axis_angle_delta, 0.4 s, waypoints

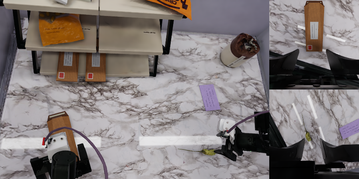R 236 -220 83, 20 59 -78, 94 -33 -1, 58. L 179 325 59, 59 19 -78, 30 -96 0, 103. Camera 144 210 858, 35 -15 -92, -3 -99 15

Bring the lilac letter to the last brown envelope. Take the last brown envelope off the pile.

right position: 10.1 -3.0 1.3; rotation: 0.12 -0.10 -0.99 35.8; gripper: 7.3
left position: 0.2 -0.1 0.1; rotation: -0.25 -0.37 -0.89 0.6; gripper: 10.3
